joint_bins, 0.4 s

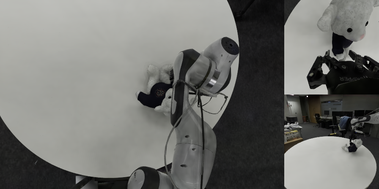R joints -50 65 34 -54 -18 95 -12, 617 -331 109, -15 34 -93, 25 92 30, 78. Camera 419 -162 1243, 13 0 -99, -4 -100 0

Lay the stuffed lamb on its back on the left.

125 126 128 115 128 138 129 227
